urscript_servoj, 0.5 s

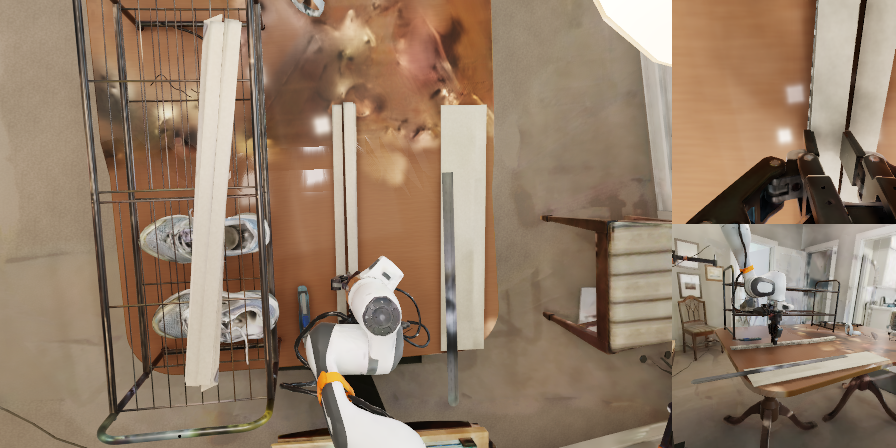R joints 23 33 -12 -122 16 155 -4, 559 94 23, 1 1 -100, -3 100 1, 24. Camera 792 244 1122, -9 -9 -99, 0 -100 9
servoj([0.4012, 0.5794, -0.2170, -2.1324, 0.2800, 2.7003, -0.0723])
rq_move(187)

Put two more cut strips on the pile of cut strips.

servoj([0.4181, 0.5827, -0.2304, -2.1287, 0.2657, 2.6940, -0.0372])
rq_move(47)
